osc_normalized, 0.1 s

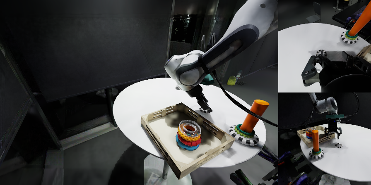R 536 -25 66, -47 -51 -72, -71 70 -4, 80. Camera 285 553 445, 77 -42 -48, -50 -87 -4

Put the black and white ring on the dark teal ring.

[0.039, -0.011, -0.005, -0.001, 0.003, 0.006, -0.84]
